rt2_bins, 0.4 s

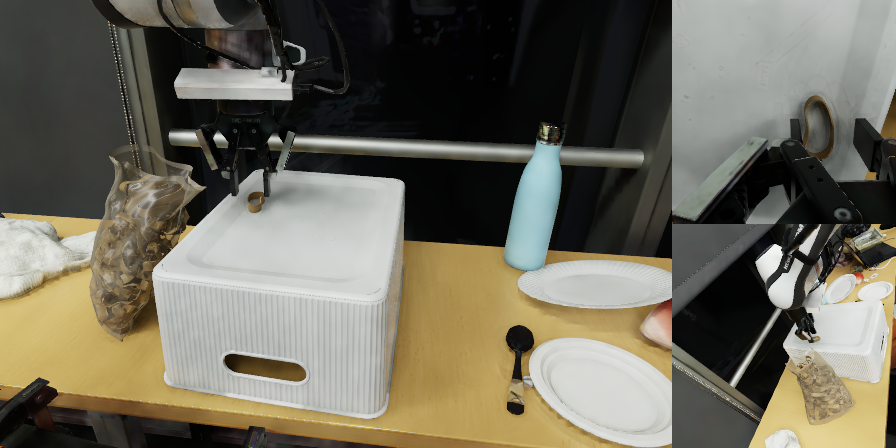R 659 33 185, -3 0 -100, -27 96 1, 44. Camera 88 -268 443, 86 25 -45, 29 -96 1

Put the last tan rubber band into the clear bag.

0 128 128 122 128 128 128 246
